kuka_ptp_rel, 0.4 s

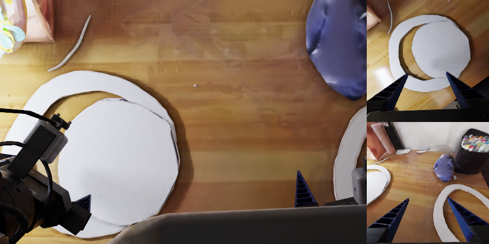R joints 47 -22 14 -142 -7 29 -88, 245 -218 107, 81 13 -57, 17 -99 1, 103. L joints 12 33 -12 -136 30 80 97, 259 190 58, 36 -26 -89, -58 -81 0, 103. Camera 135 8 876, 24 -1 -97, -6 -100 0

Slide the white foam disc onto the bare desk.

L: PTP_REL {A1 -4.24, A2 1.46, A3 -3.79, A4 0.81, A5 0.50, A6 6.47, A7 1.20}
